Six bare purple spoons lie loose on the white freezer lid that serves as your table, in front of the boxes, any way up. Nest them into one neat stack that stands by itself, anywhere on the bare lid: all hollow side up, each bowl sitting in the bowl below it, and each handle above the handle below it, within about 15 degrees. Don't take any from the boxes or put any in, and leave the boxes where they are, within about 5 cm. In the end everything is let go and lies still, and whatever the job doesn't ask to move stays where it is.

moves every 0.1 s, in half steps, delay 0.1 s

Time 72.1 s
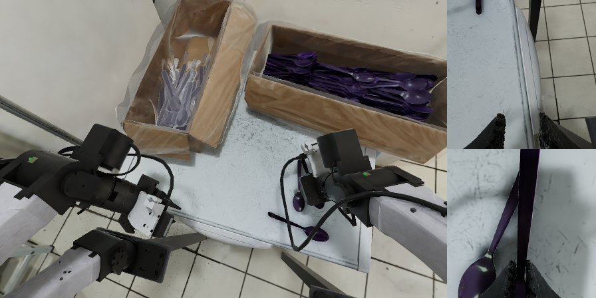C569 R545642278494598520596500529010 L465617256559578479463503407027

R518464426482410495492
R515480416481406497492
R506494422486412500492
R499504425488420504492
R489512433489436505492
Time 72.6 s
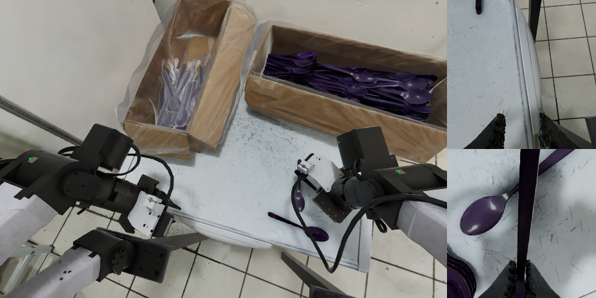C569 R548637268490599507566501575010 L465617256559578479463503407027

R483518438489450505492
R487512455493468503492
R490506467495480504492
R492500476498488503492
R494500477498494503492
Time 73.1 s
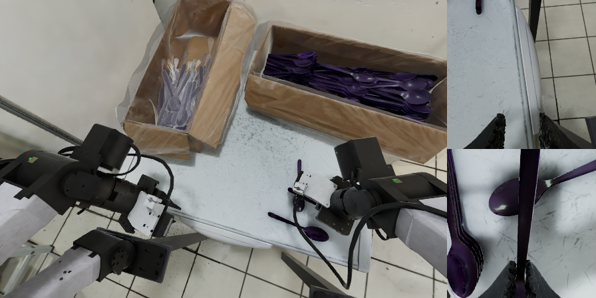C569 R547639263488599502550504586010 L465617256559578479463503407027

R495500478
R495500478
R495498482
R496498488
R497500491
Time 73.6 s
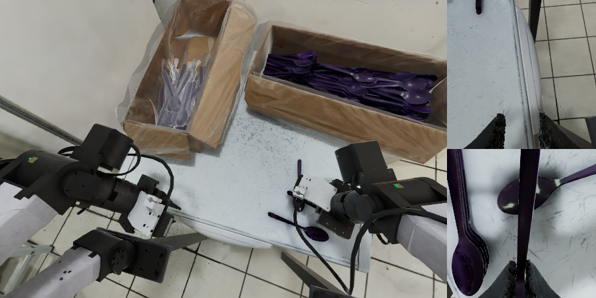C569 R546639261487599502549505587010 L465617256559578479463503407027

R499502494
R501500496
hold
hold
hold
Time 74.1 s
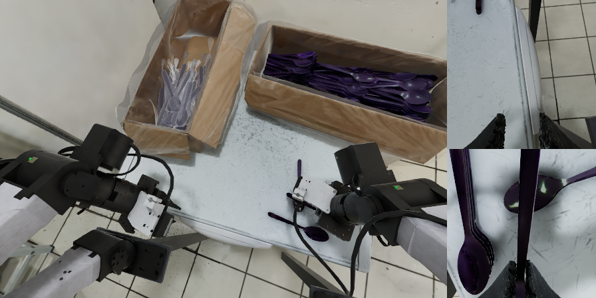C569 R546639260487599500548506587010 L465617256559578479463503407027

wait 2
R486500488503494499492
R472500477504490501492
R458502462506482499492
R453504462507482500492
R459512471503486499492
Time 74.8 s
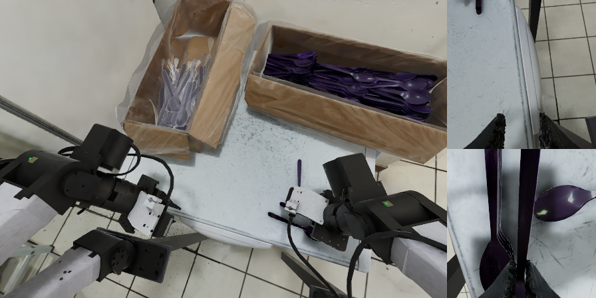C569 R540639253486599500538506593009 L465617256559578479463503407027

R471520483499494497492
R484520502498502496492
R493522510496504495492
R498524513494506494492
R499520516494506494492
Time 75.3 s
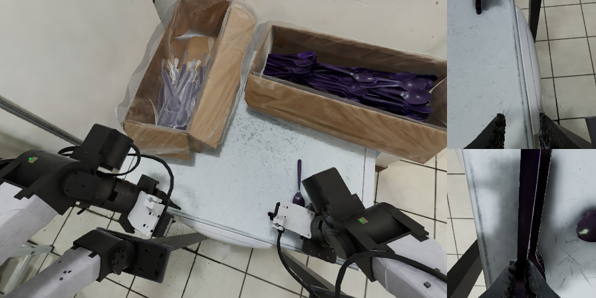C569 R536642248488599495533509594009 L465617256559578479463503407027

R496516521498504496492
R495512526499504497492
R493508529
R492506531504504498492
R493504529506504499492
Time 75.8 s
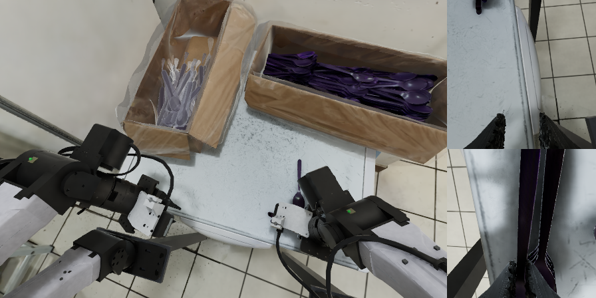C569 R537645247490599489534514593009 L465617256559578479463503407027

R493502529506504499492
R493502529506502499492
R494502527506502499492
R494502527506502499492
R496502524506502499492
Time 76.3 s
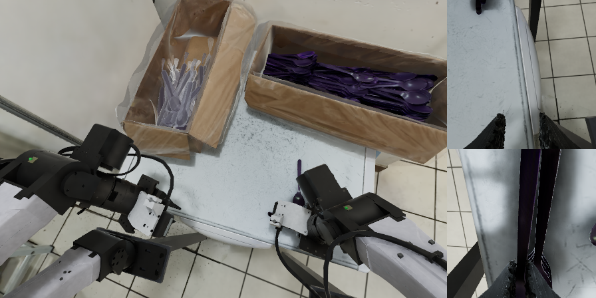C569 R536645248490599489534514593009 L465617256559578479463503407027

R499500516
R502500508
R502500504
R503502502
hold
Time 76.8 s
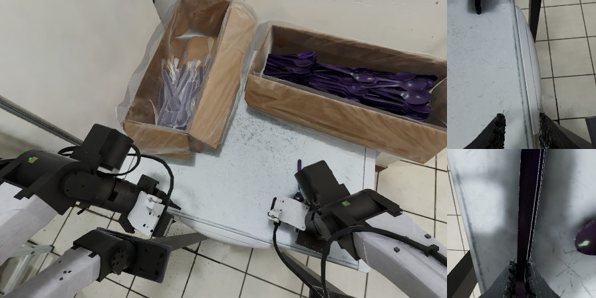C569 R536645250490599491535512593009 L465617256559578479463503407027

hold
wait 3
R501502498
R500506500
R501506498
R501506498
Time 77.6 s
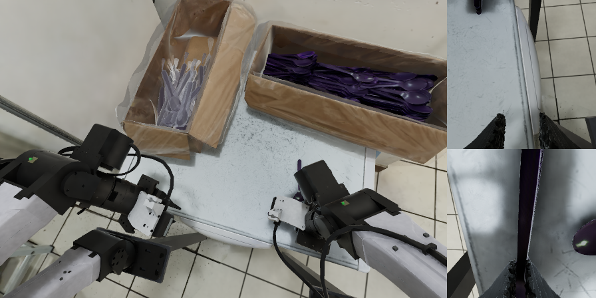C569 R536645251491599491535512593009 L465617256559578479463503407027

R502504497
R502504497
R503504495
R503504495
R503502495
R503502495
R503502495
R503502495
R503502495
R503502495
R503502495
R504504493
R504506493
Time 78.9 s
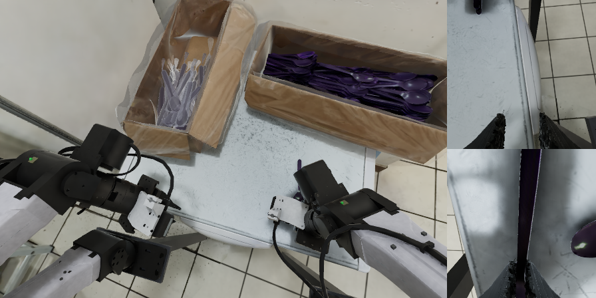C569 R536646251490599491535512593009 L465617256558578479463503407027

R503504495
hold
hold
hold
hold
hold
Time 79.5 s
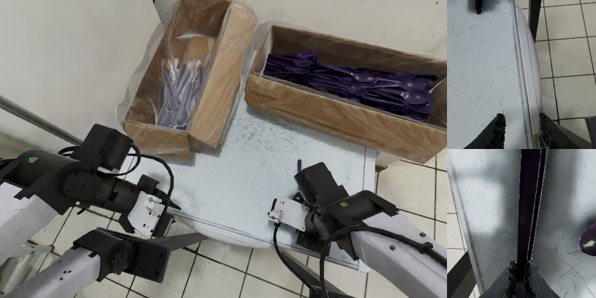C569 R536646250491599490535512593009 L465617256558578479463503407027

hold
hold
R500500500500500500519
R500500500500500500519
R500500500500500500515
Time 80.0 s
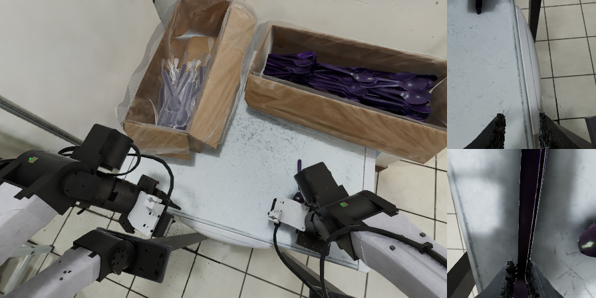C569 R536646250491599491535512593019 L465617256558578479463503407027

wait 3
R500496500
R500494500
R500488500
R500482500
R500472500
R500462500
R498450513506514499500
R498442528508528498500
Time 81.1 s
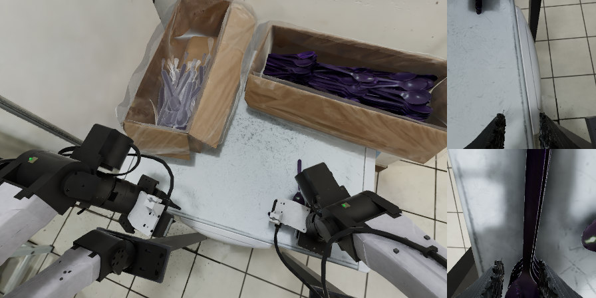C569 R536644250491599491535512593027 L465617256558578479463503407027

R500446543514550497500
R502452554517568497500
R506462564518586498500
R506466574523600501500
R506470585529608507500
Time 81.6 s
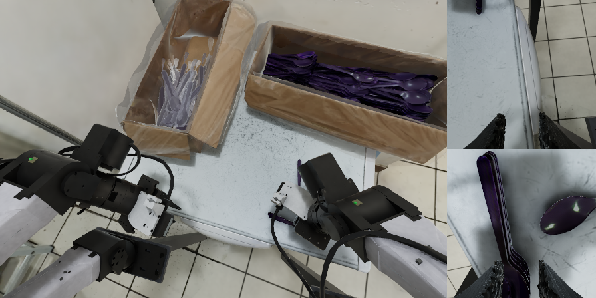C569 R537639256492600500562505579027 L465617256558578479463503407027

R502472595534612510500
R499474603538612515500
R498476604539610517500
R499484603537600520500
R503492598534590520500
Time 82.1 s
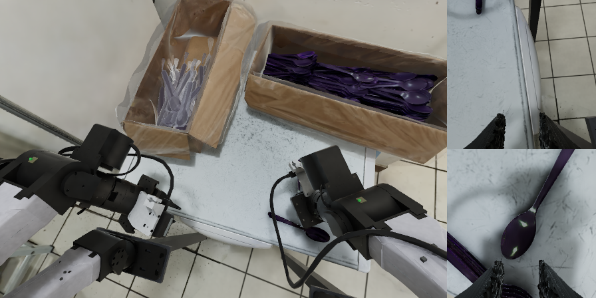C569 R538638268494598518596501529027 L465617256558578479463503407027

R502502583529572517500
R500506572526558515500
R501502553519540510500
R502500537514526507500
R504494527511518505500
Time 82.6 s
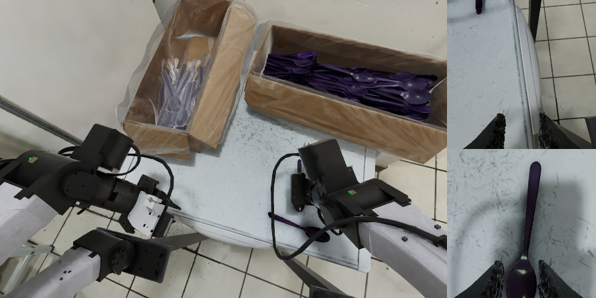C569 R539640278495595531600507493027 L465617256558578479463503407027

R505494522508512503500
R505496518506510502500
R503496517507508500500
R502496516507508500500
R501496513504504501500
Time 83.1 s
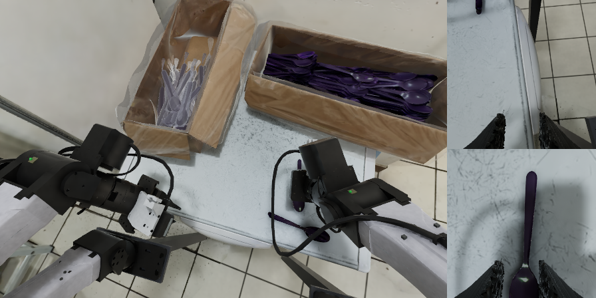C569 R539639279496594533599508489027 L465617256558578479463503407027

R500498507
hold
R501498503
R499496502
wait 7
R503518507494502498500
R505540511486504496500
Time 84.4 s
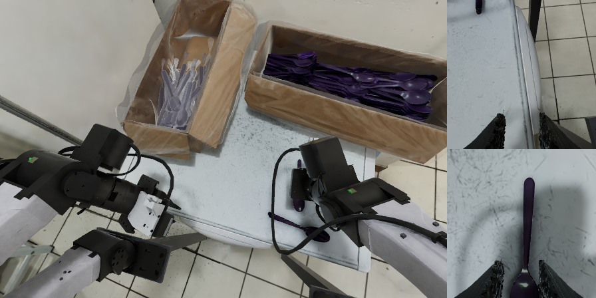C569 R539640281496594534599508488027 L465617256558578479463503407027

R505556511480504494500
R504562505478502493500
R503544502484502495500
R502530501491500496500
R502518501494500498500
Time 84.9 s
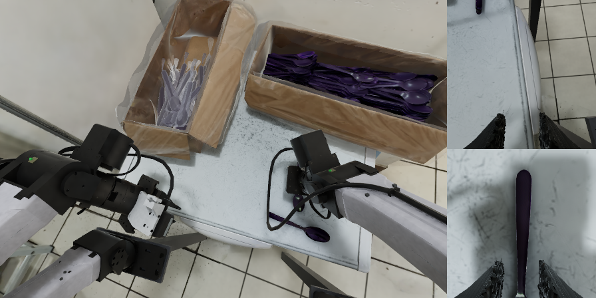C569 R540650282501598522599503486027 L465617256558578479463503407027

R503516499
R503514499497502498500
R501512498
R501510498
R500508500
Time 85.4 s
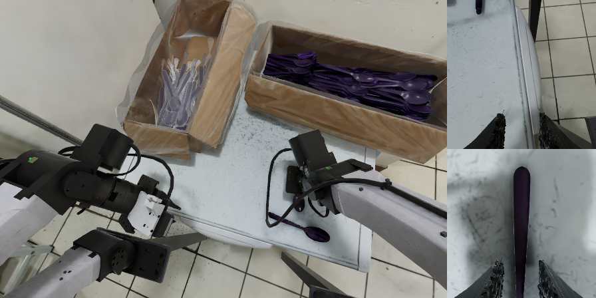C569 R540651282501598521599502486027 L465617256558578479463503407027

R500506500
R500506500
R500504500
hold
hold
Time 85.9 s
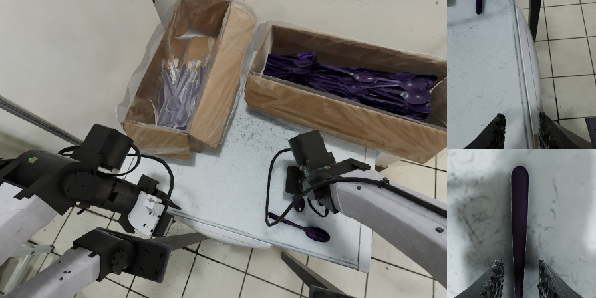C569 R540652282502598520599501485027 L465617256558578479463503407027

hold
hold
R500502500497498501474
R500502500497498501474
R498500499497498501490
R499502494497498501495
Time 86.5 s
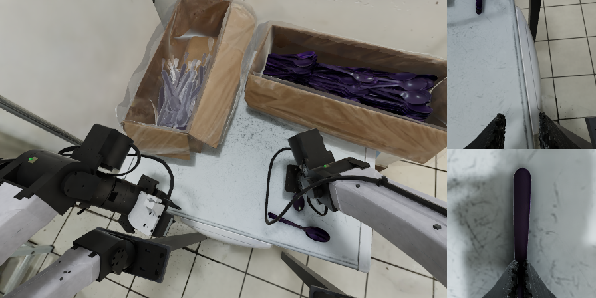C569 R540652282502598521599501485007 L465617256558578479463503407027

R500500493497498501495
R500500493497498501495
R499492494502498501495
R501482496505498503495
R499462494
R501444491
R502430479503478499495
R503428471499456494495
R503434459497430491495
